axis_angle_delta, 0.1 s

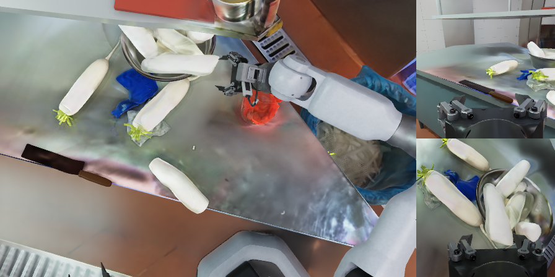R 645 -297 222, 62 22 -76, 68 -64 37, 75. L 412 321 187, 92 -27 -27, -28 -96 1, 90. Camera 323 -23 1260, 17 -12 -98, -59 -81 0

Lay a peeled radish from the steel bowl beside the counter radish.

right position: 5.0 3.5 -1.2; rotation: -0.93 0.35 -0.14 10.0; gripper: 7.5
